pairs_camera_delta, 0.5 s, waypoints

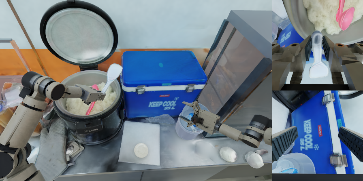R 238 100 809, -64 -31 70, 11 -94 -32, 74. L -174 18 776, 23 5 97, -86 -45 23, 21. Camera 988, 4 -66 -75

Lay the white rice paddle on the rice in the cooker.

R: position x=+0 y=+0 z=+0 rotation rx=+0.0 ry=+0.1 rz=+0.1 grip=+1 | L: position x=-40 y=+1 z=-3 rotation rx=-4.4 ry=+4.2 rz=-9.6 grip=-21
